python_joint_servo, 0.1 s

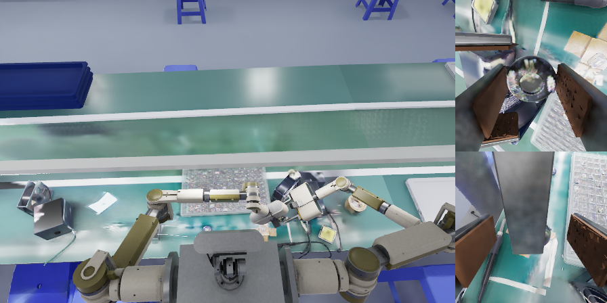R joints -26 16 -106 130 61 -95, 307 -259 186, -19 74 -65, 97 25 0, 66. L joints 17 107 -75 117 -62 -110, 299 -243 168, 13 -48 -86, -23 83 -50, 44. Camera -106 8 1372, 54 -2 -84, -4 -100 0
right.servo_j([-0.451, 0.287, -1.851, 2.274, 1.062, -1.655])
right.gripper.move(0.066)
left.servo_j([0.298, 1.875, -1.301, 2.041, -1.084, -1.914])
left.gripper.move(0.044)

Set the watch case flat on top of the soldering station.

right.servo_j([-0.458, 0.295, -1.852, 2.268, 1.051, -1.651])
right.gripper.move(0.059)
left.servo_j([0.297, 1.878, -1.304, 2.040, -1.084, -1.916])
left.gripper.move(0.039)
